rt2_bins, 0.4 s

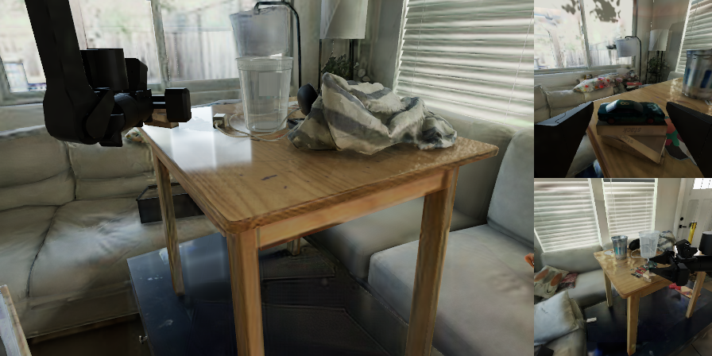R 424 249 56, 74 67 -3, 67 -74 0, 86. Camera 108 -440 182, 62 68 -39, 74 -68 -1

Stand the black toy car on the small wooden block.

0 120 123 142 128 128 128 0
